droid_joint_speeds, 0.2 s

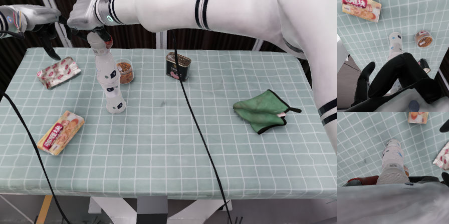R joints 105 -87 26 -49 -55 -10 -32, 513 174 299, 4 -2 -100, 37 93 0, 48, tips -16 94 122, -27 134 144, -26 81 86, -46 82 82, -62 81 71. L joints -63 -43 -13 -98 8 19 39, 509 276 281, -3 -36 -93, 99 -11 1, 75, tips 10 84 132, 23 146 147, 27 81 88, 40 86 67, 56 85 55. Camera 20 -17 707, 56 0 -83, 3 -100 2

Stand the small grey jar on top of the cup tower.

[0.01, 0.01, -0.02, 0.00, 0.05, 0.00, -0.04, 0.56, 0.000, 0.000, 0.000, 0.000, 0.000, 0.000, 0.000, 0.000, 0.000, 0.000, 0.000, 0.000, 0.000, 0.000, 0.000, 0.00, 0.00, 0.00, 0.00, 0.00, 0.00, 0.00, 0.15, 0.000, 0.000, 0.000, 0.000, 0.000, 0.000, 0.000, 0.000, 0.000, 0.000, 0.000, 0.000, 0.000, 0.000, 0.000]
